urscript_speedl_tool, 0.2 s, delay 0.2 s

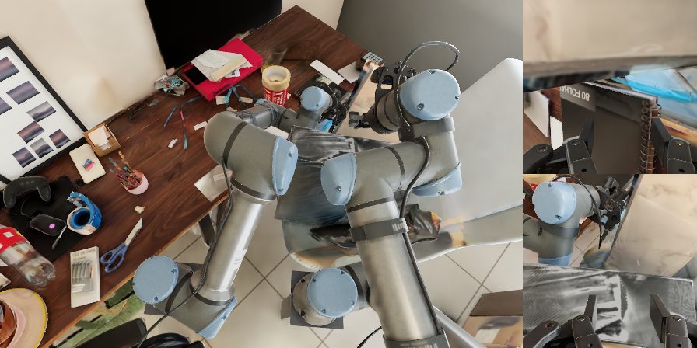R 279 617 457, 5 88 47, 100 -2 -8, 49. L 305 974 806, 43 76 50, -49 65 -57, 52. Camera 1032, 1 89 46, 100 -2 0

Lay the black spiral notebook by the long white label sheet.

speedl(in_tool([0.000, 0.000, 0.000, 0.00, 0.00, 0.00]), a=5) # right
rq_move(110) # right
speedl(in_tool([0.000, 0.035, 0.041, 0.00, 0.00, 0.00]), a=5) # left
rq_move(103) # left
